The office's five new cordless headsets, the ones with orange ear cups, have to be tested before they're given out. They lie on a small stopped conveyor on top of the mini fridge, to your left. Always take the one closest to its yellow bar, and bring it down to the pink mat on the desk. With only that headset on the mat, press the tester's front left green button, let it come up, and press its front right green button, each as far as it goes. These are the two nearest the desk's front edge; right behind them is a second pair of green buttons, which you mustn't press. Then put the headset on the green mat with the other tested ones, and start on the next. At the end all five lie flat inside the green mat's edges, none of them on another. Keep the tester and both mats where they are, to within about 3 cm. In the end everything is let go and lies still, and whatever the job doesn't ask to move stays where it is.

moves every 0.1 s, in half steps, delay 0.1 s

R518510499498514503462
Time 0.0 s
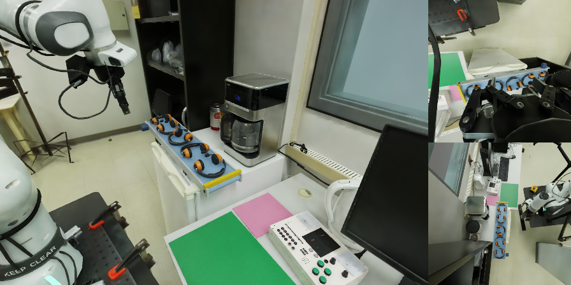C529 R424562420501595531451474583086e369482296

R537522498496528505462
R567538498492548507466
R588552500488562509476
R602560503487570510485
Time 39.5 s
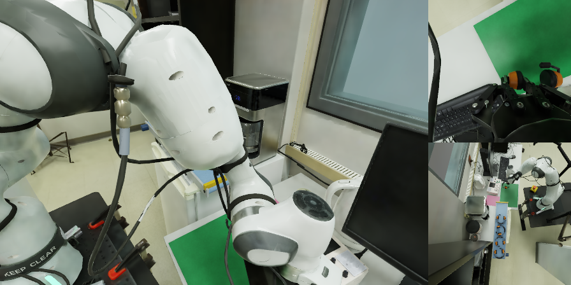C529 R541655317499600500488500599036e463506319

R501520498
R501538498
R501558498
R505576496
R511578496
R518574496
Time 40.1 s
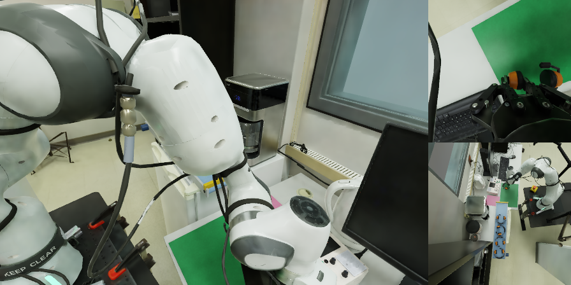C529 R539662317497600500488499599036e465509319

R524556496499502494490
R528538494498502493490
R528524494498502493490
R525518494499502494490
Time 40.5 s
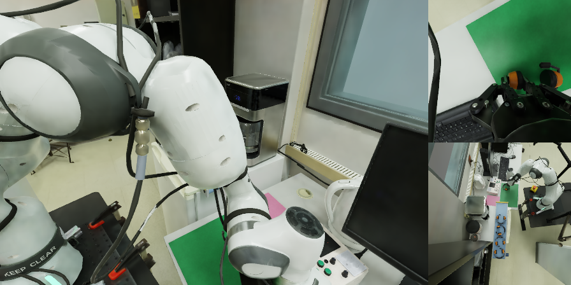C529 R539666317498600501488499599036e466512318

R522516494
R522518494
R518516493498500496515
R512514497498500496515
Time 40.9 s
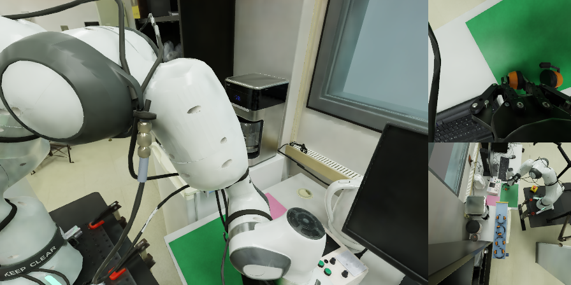C529 R541666317499600501489499599036e467513318

R507502498498500499515
R502490501500500500509
R499460502
R494434501
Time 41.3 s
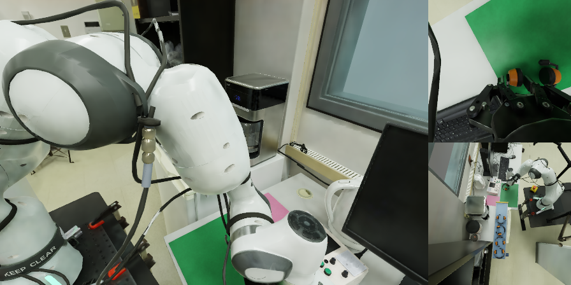C529 R543666316501600500489500599051e467513319

R481392515499502502500
R465358529499504504500
R436350564500514507500
R411352596500526507500
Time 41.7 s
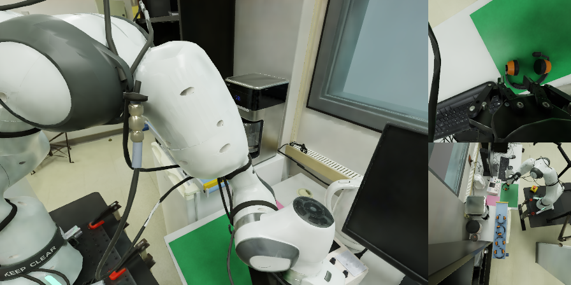C529 R546653319503600500490500600051e462506321

R390368617500534507500
R379380624500536507500
R375388623500538507500
R375392616498540506500
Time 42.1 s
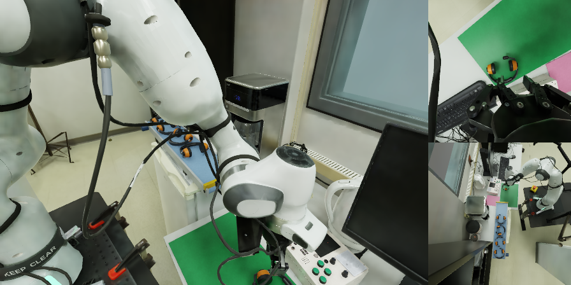C529 R535635341503600501509499600051e448491329

R379392611498540506500
R379392608498540506500
R381394608498540506500
R383398606498540506500
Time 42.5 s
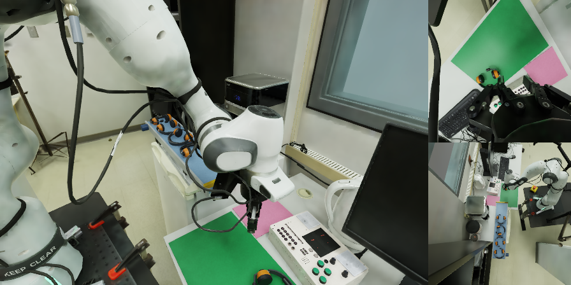C529 R525622358502600501525498597051e436483333

R382408611498540506500
R381420615498540506500
R378438618496540505500
R379452621496540505500
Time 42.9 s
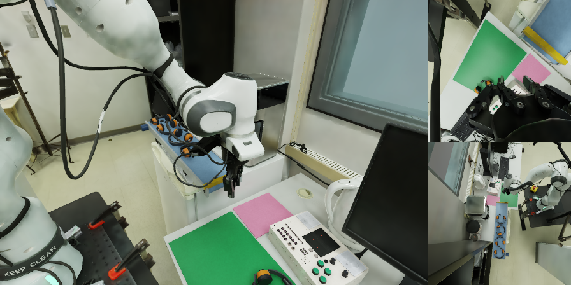C529 R511609381502600502545497589051e423478336

R380470622496540505500
R384482621496540505500
R387490620495540504500
R391494618495540504500
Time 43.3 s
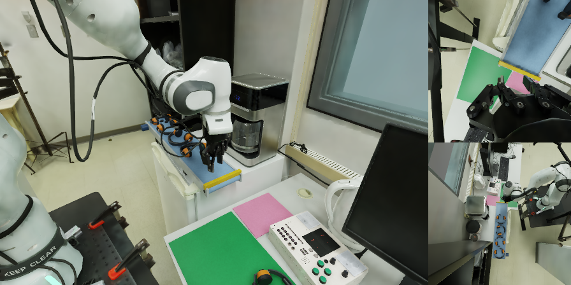C529 R498607401501600503559497581051e418477339

R396494619495540504500
R403494622493540502500
R409498624492540504500
R414504625490538503500
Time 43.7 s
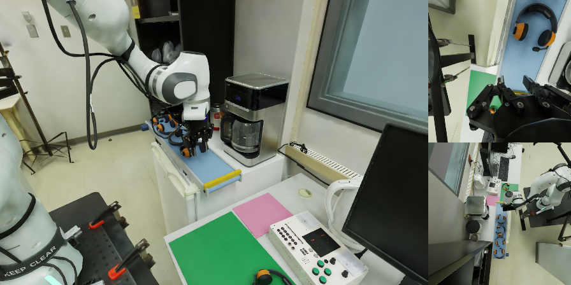C529 R483605422501600504574497568051e416477343

R422518614490530503500
R432532602489524501500
R451538571489514501500
R467540546490508500500
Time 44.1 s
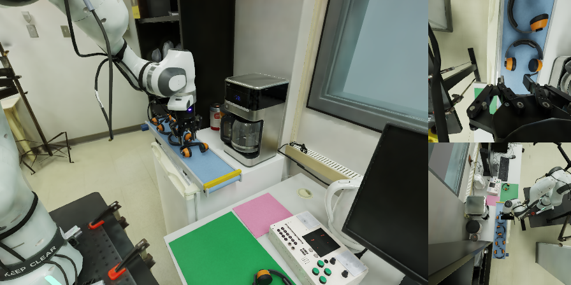C529 R471607440500600504582498558051e418480350

R485528519490504500500
R498516503491504498500
R502508494492502497500
R501502488492502497500
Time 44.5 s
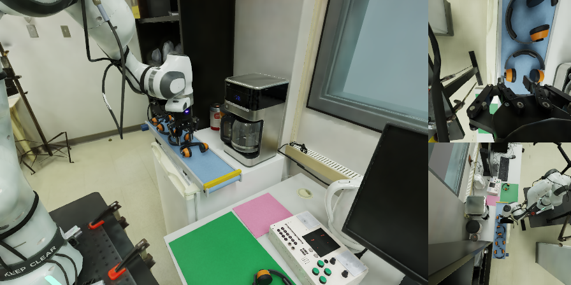C529 R469610444499600503583499556051e420482354

R500502487492500497500
R498502486492500497500
R497502488494500498500
R496500492
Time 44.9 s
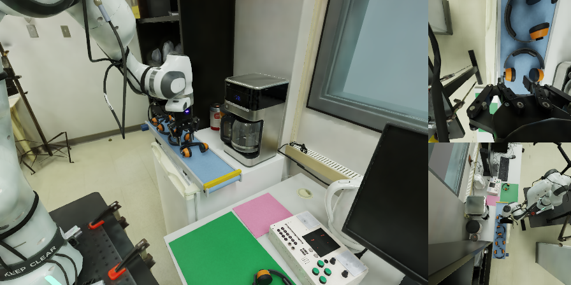C529 R469610443500600501583499556051e421482354

R496500495
R498500496
hold
hold
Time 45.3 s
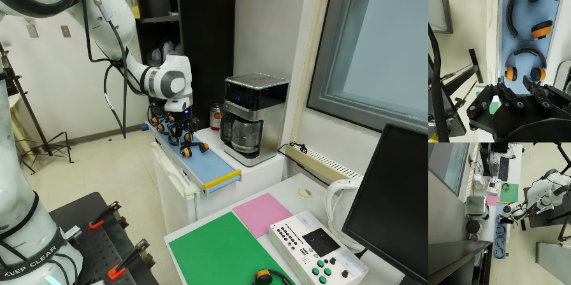C529 R469611443500600500583500556051e421482354

hold
R500516497
R501534496
R501556496
R502572497
R504572501
R506566502
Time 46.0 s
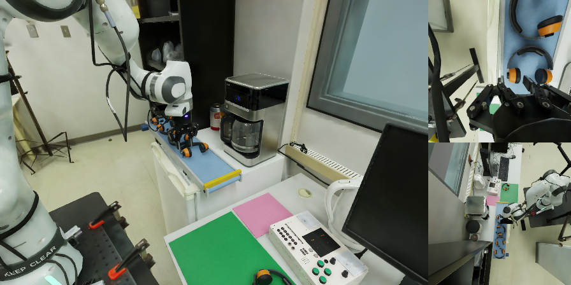C529 R468619442499600498583502556051e423484357

R505546504
R505526504
R505512504
R506504505
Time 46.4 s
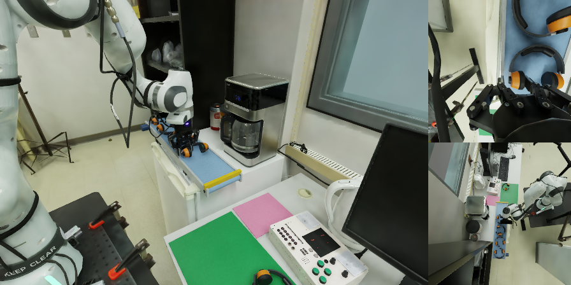C529 R468623442499600498583502556051e426486359

R506504505
R506504505
R503504502502500497460
R500504500501500498460
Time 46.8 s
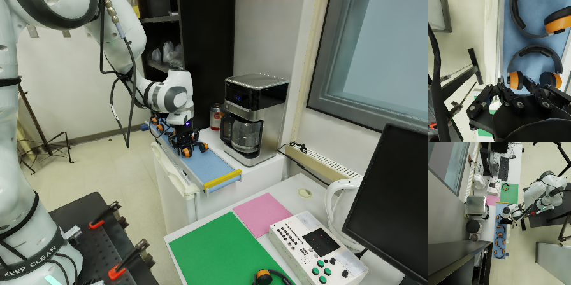C529 R469623442500600500583500556043e425486359

R498502499500500500460
R498500499500500500462
R498492499500500500465
R500486497500500500465
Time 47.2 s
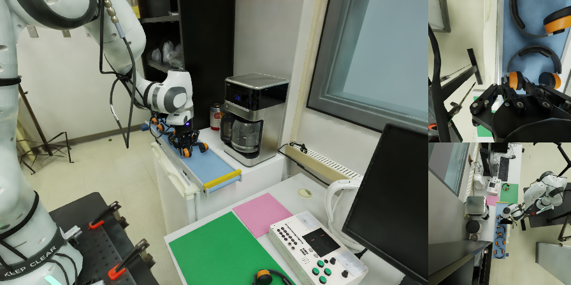C529 R469623443500600500583500556035e425486359

R498456499500500500465
R498426499
R514386488500494500490
R526356477499488502490
R558374454499462504490
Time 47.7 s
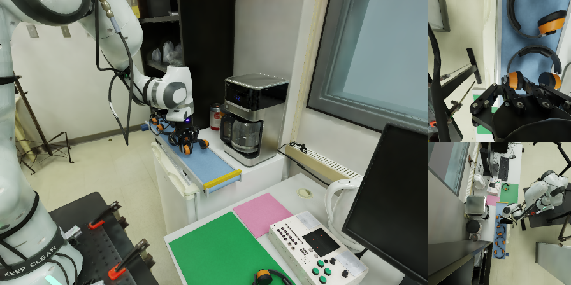C529 R471615442502600500582498557035e423484356

R588408432501440506490
R607448416500424507490
R617476411500416507490
R616488415500412507490
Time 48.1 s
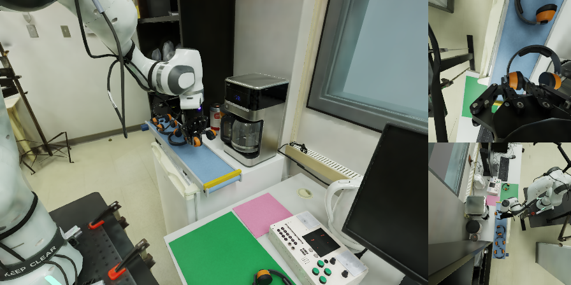C529 R489605429504600499555499583035e422481349

R614488424501410508490
R615490429500410510490
R617490434500410510490
R620492436500410510490
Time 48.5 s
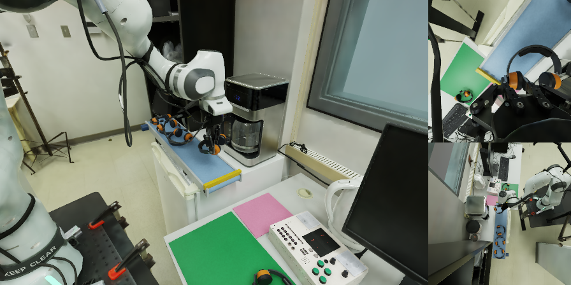C529 R504605417504600499520501598035e427482346

R623492436501410508490
R626492435501408508490
R627494434501408508490
R628492432501408508490
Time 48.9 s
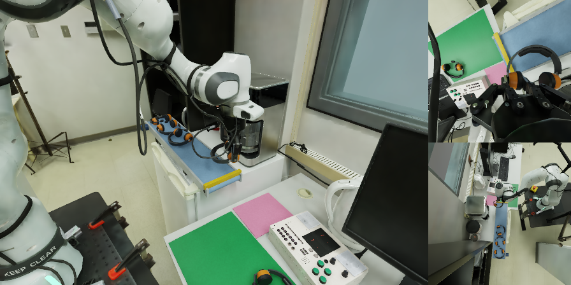C529 R522606405503600499476502597035e435485344

R631494432500408507490
R632494430500408507490
R634496431501406506490
R626530448501420506490
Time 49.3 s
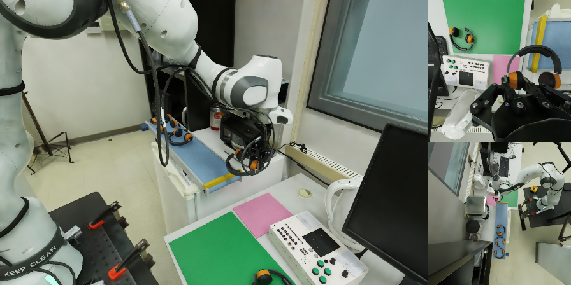C529 R540607393502600499437502577035e445491342

R620560466501432506490
R589612506502456507490
R565652540502472507490
R548676562504484505490
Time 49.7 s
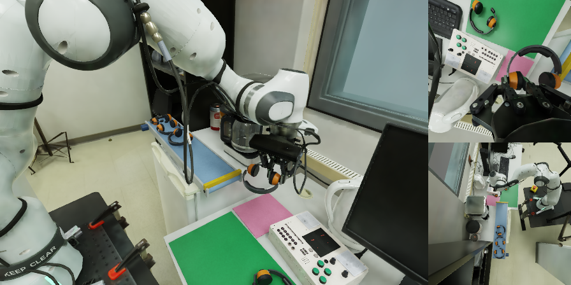C529 R553620388501600498419502559035e456502343

R543684571503490502490
R542666567503494500490
R545644560
R544600544
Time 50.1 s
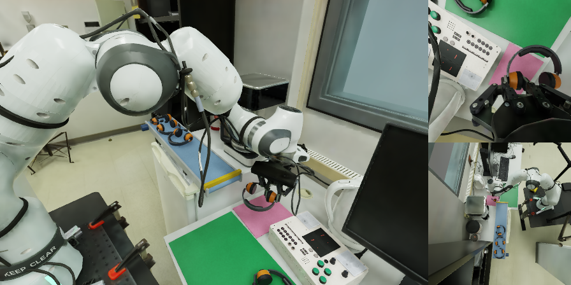C529 R554648397499600499417500555035e466519348

R543566533
R540528521
R534504511
R528490506
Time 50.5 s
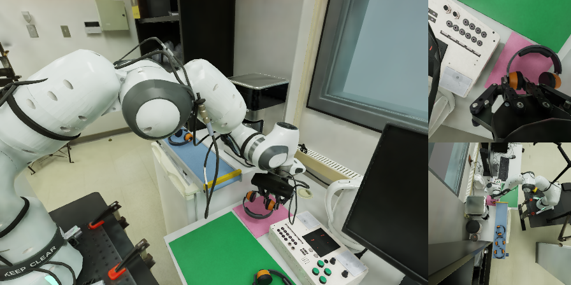C529 R557658401500600499417500555035e469530352

R522484504
R519484502
R516486502
R512490501
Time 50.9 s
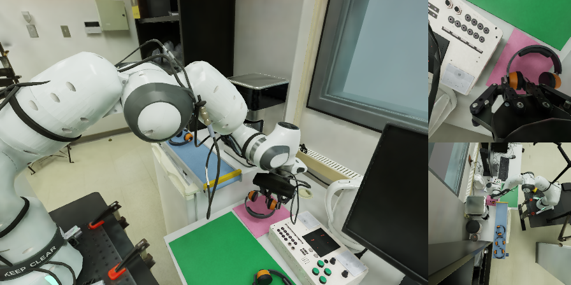C529 R558657401501600500417501556035e469530352

R506494499
hold
hold
hold
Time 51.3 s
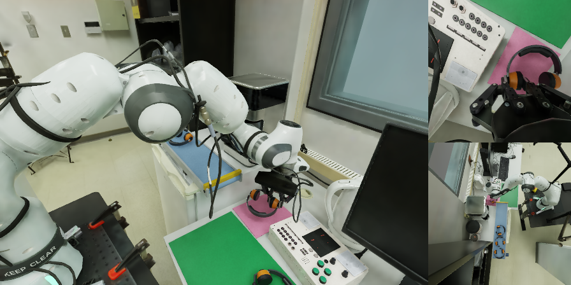C529 R559656401501600499417501556035e470531352

hold
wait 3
R498514499
R498530499
R500548500
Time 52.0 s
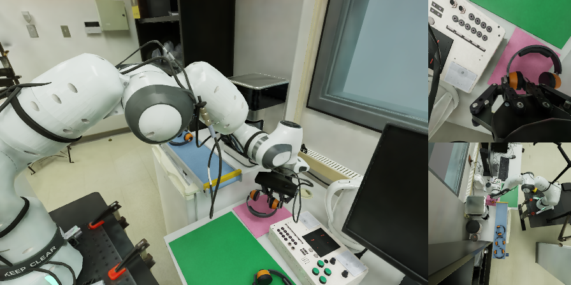C529 R559658401500600499417500556035e470533352

R503560500
R506558502
R510552503
R514532505
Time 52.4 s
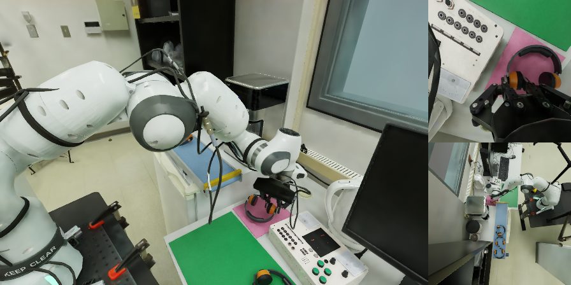C529 R557665400498600499417499556035e471536352

R515518504
R515506504
R512500504
R510500503502498494524
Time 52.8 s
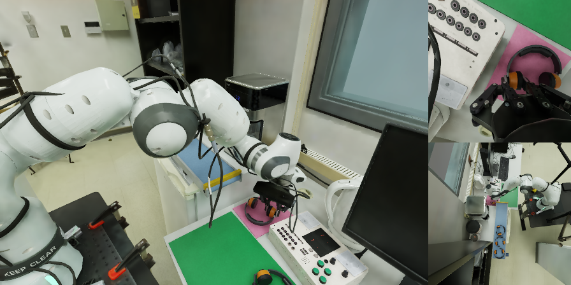C529 R558667400498600499417499556035e471539353

R510500503501498496524
R506494502502498497524
R503490500501498498523
R498464499500498500514
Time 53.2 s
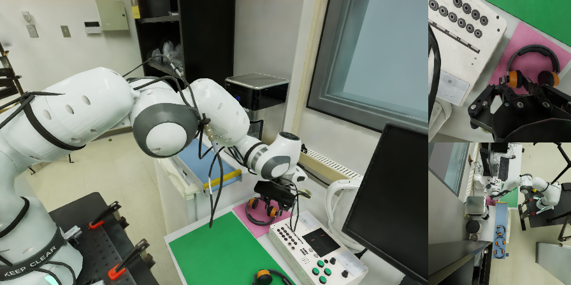C529 R560667401500600500417500556054e471538353

R494440495500498500505
R487396490
R478364483
R461378432498512506500
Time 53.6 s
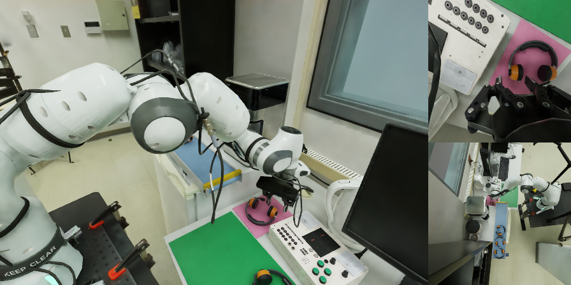C529 R563657402503600501417502556059e470533351

R446404383500526507500
R436448340500542510500
R432478319501552508500
R431494318502556507460
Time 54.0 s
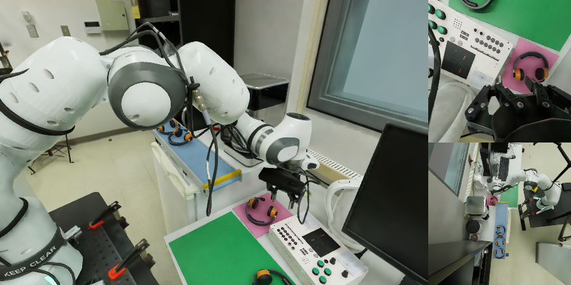C529 R562646384502600499426502567059e467520345

R429498327504558505460
R440496338505556504460
R452492347505556504460
R481490367504542501464
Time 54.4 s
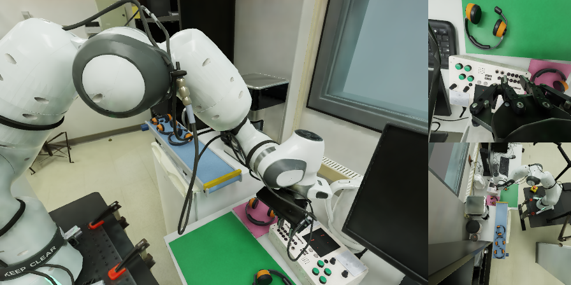C529 R558647355501600498448502586022e466513335

R508492385504530501473
R536496411504520501483
R557500430506516502493
R562512452506510502500
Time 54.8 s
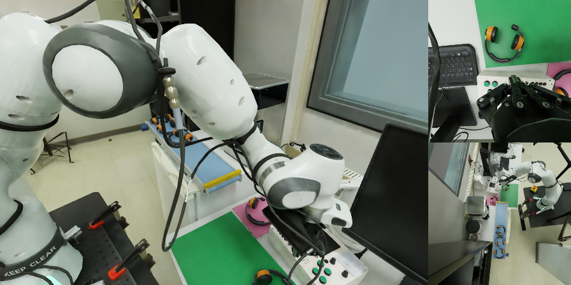C529 R562645341502600497457503590000e466513331

R561526466506506505500
R550538481506502505500
R543542490505502506500
R527534498505500506500
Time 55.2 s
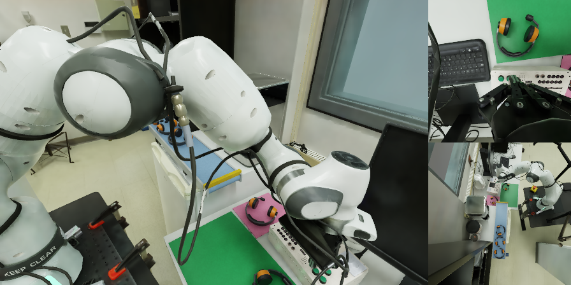C529 R571648335502600497459504591000e470518328

R513524503506500505500
R505514504506500505500
R498508503506500505500
R493504502508500506500
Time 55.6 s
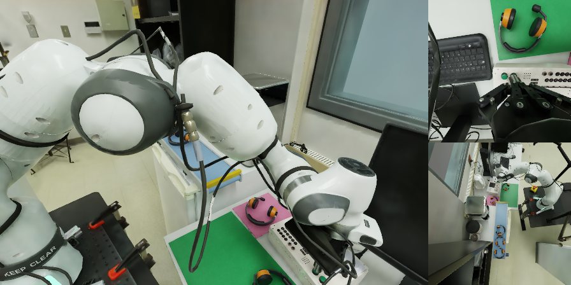C529 R574650335503600497459504591000e472523328

R490504503507500508500
R492504501506502505500
R496504502
R497504500
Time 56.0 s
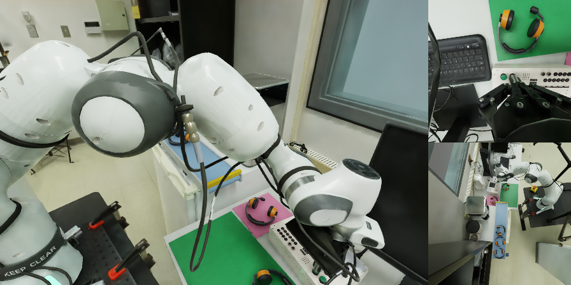C529 R573650335500600500460500592000e472523328

hold
hold
hold
hold
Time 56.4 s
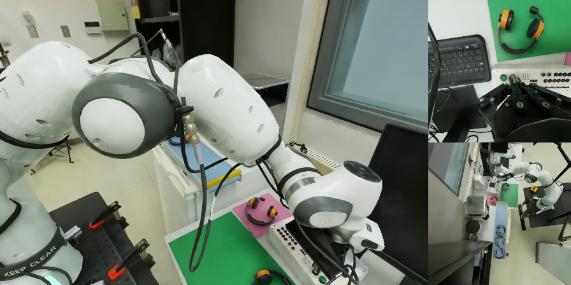C529 R573651335500600500460500592000e472524328

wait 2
R500508503
R502516501
R502520501
R504522501
R504520501
R506518502
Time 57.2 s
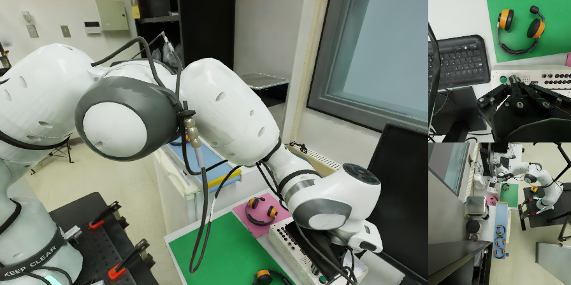C529 R572652335499600500460499592000e473525328

R504522501
R503526500
R502528501
R502532501
R500538500
R497544500
R497548500
R496552499
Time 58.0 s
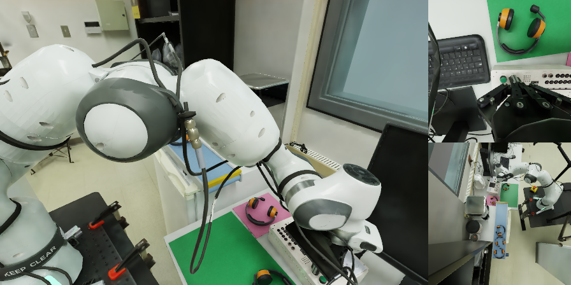C529 R572653335499600500460499592000e473525328

R494552501
R494556501
R494556501
R494556501
R494556501
R494556501
R494556501
R494556501
R494556501
R494556501
R494512501
R494468501
R498466496
R502466491
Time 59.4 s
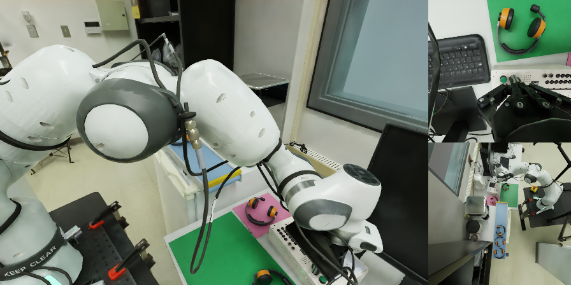C529 R573651335500600500460500592000e473525328

R503478480
R509488469
R513500467
R516508469
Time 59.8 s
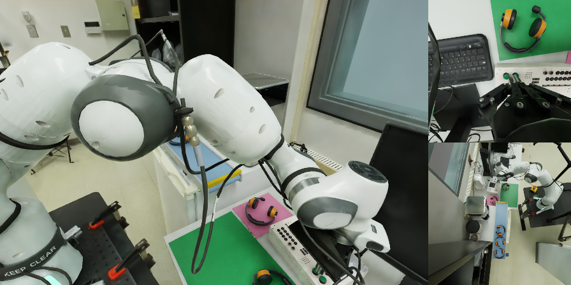C529 R575649332500600501460499592000e473525326

R513520480
R509530492
R507530498
R506526502
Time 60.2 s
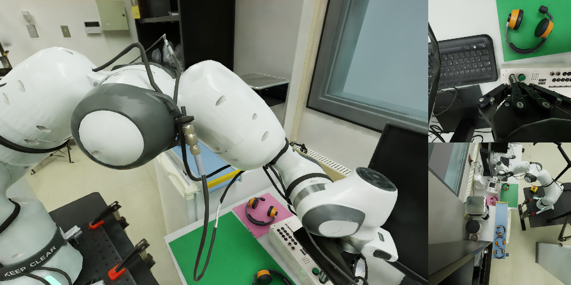C529 R575652330499600501460499592000e473526325

R507520500
R507518500
R504522501
R504526501
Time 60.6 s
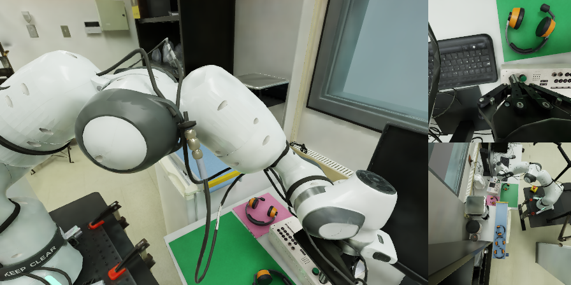C529 R576653330499600501460499592000e474527325

R503530502
R502532501
R502538501
R499544502
R497548500
R496552502
R494552501
R494556501
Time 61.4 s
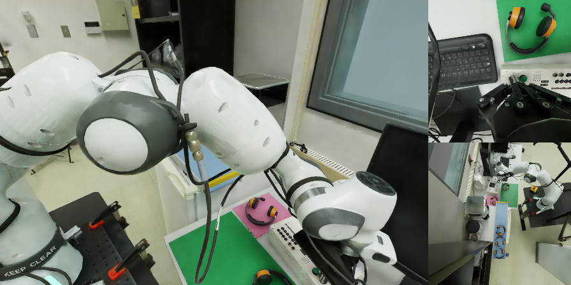C529 R576653330499600501460499592000e474527325

R494556501
R494556501
R494556501
R494556501
R494556501
R494556501
R494556501
R494556501
R492516501
R492476501
R486456502498496499500
R478440503498494499500
R443446534498490499500
R412456566499488502500
